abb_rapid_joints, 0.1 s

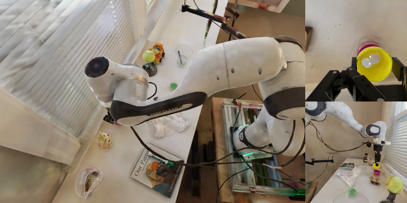R joints -2 18 1 -95 -2 114 22, 652 -12 96, -1 -2 -100, 36 93 -2, 59. Camera 486 267 799, 3 -45 -89, -100 -8 1
MoveAbsJ [-1.8,18.5,1.3,-95.4,-1.9,114.4,22.0], vmax, fine, tool0;
g_MoveTo 58.6;

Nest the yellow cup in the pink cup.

MoveAbsJ [-2.6,20.4,1.6,-94.1,-0.3,114.8,19.8], vmax, fine, tool0;
g_MoveTo 18.9;
